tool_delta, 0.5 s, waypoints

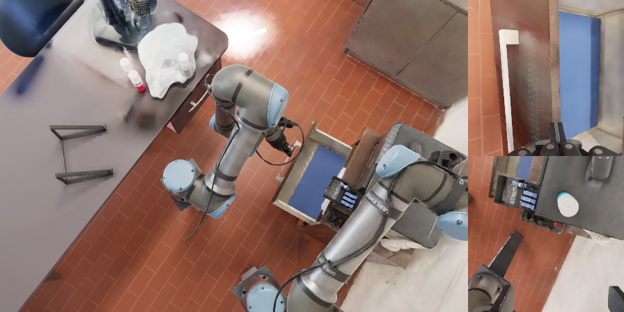R 498 994 90, -4 99 -16, 97 0 -23, 87. L 256 1619 387, 52 80 -30, 70 -60 -40, 0. Camera 2105, 0 97 23, 100 0 0

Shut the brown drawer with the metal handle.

R500500500 L499474523495500500501
